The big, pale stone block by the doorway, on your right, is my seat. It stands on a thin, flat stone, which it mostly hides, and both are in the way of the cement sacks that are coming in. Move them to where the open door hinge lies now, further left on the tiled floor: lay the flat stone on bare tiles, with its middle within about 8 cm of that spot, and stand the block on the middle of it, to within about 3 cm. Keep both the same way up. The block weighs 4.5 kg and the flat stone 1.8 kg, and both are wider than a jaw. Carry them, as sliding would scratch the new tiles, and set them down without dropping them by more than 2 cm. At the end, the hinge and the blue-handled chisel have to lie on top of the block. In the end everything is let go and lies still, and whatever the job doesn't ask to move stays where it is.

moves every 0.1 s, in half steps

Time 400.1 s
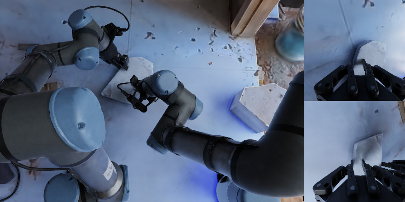C573 R486735333468592523426461554031 L469735361534593489588464470033

R490488507 L507498493
R490488507 L507498493
R490488507 L507498493
R491488508 L507498493
R491488508 L507500493
R491488508 L507500493
R490488507 L507500493
R487490506502498503500 L502500492499498498500
R484490505 L499500491499496498500
R477490505502494503500 L488498489499494498500
R474490505502492503500 L484498489499492498500
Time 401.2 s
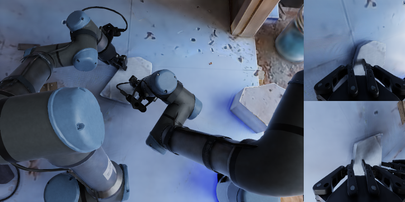C573 R485735333468592522425461553031 L467735360534593490589464472033

R470490505502490503500 L476498489499492498500
R469490503501490502500 L476500489499490498500
R467490504503490501500 L474498488499490498500
R476492504503494501500 L486498490499494498500
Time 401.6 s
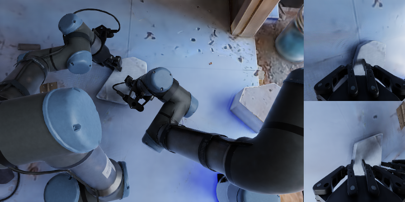C573 R481735333467592520422461549031 L462735359535593492591464477033

R476492504502494503500 L486498490499494498500
R473492503502494503500 L485498491499494498500
R466490503502490503500 L474498488499490498500
R476490504501494502500 L486498493499494498500
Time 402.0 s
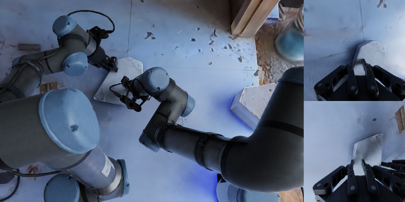C573 R477735333466592519420461545031 L457735358535593493592464481033

R476492504501492502500 L485500491499494498500
R473492503501492502500 L485500491499492498500
R469492503502490503500 L474498488499490498500
R468490502502490503500 L475498487499490498500
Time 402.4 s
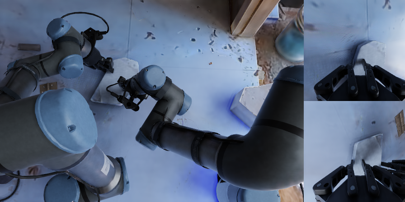C573 R475735333465592517418461542031 L453735357535593495592464485033

R468492502502490503500 L475498487499492498500
R466492503501490502500 L474498488499490498500
R466492503501490502500 L474498488499490498500
R466490503501490502500 L474498488499490498500
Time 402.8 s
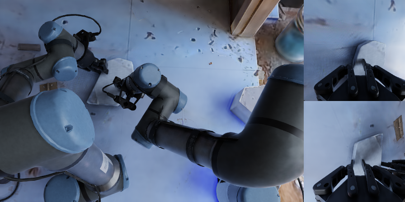C573 R470735333464592515415461537031 L447735355536593497593464491033

R468492502502490503500 L476500489499492498500
R466492503502490503500 L476500489501490497500
R465492501502490503500 L475500487501490497500
R465490501501490502500 L474498488501490497500
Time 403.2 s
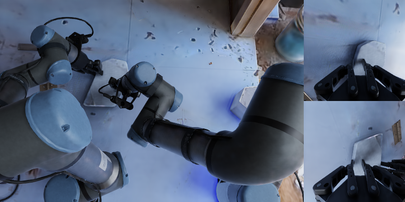C573 R465735332463592513413461531031 L441735354536593499593464497033

R467490500501490502500 L475498487499492498500
R468492502501490502500 L476498489499492498500
R468492502502490503500 L478498488499492498500
R475492502499494503500 L487498491499494498500
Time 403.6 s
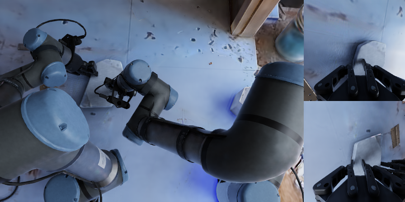C573 R462734332463592511412461526031 L436735352536593501593464501033

R477492501499494503500 L489500490499494498500
R477492501501494502500 L490500492499494498500
R475494502502492503500 L485502491499492498500
R475494502502494503500 L487500491499494498500
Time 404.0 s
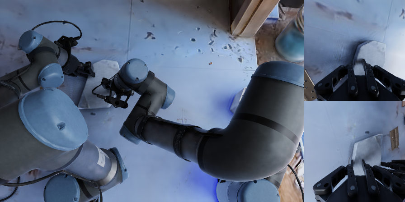C573 R459735332462592509411461523031 L433736351536593502593464505033

R478494502500494504500 L490500492
R479492504 L491498494500496500500
R479492501501494502500 L493500493
R481492503 L493502493499494498500
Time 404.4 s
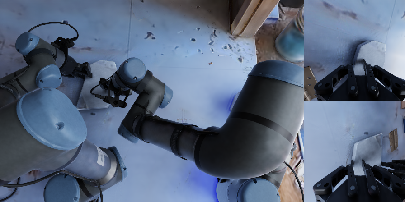C573 R456735332462592508410461521031 L430736351536593503593464508033

R482492502 L496502493
R484494501502496503500 L498502494
R484494501 L500500496501498497500
R484494501 L500502496
